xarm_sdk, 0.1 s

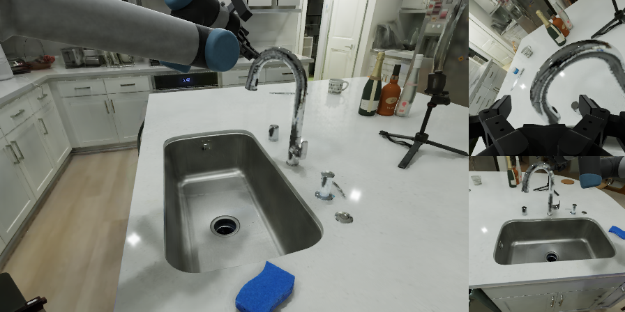R 911 -57 407, 89 -8 -44, -37 -69 -62, 85. Camera 201 -511 487, 70 52 -49, 59 -81 -2
arm.set_servo_cartesian([910.5, -57.1, 407.0, -125.5, -40.3, -70.3])
arm.set_gripper_position(848)

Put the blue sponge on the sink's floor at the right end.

arm.set_servo_cartesian([890.7, -105.9, 380.2, -132.9, -43.0, -65.3])
arm.set_gripper_position(846)
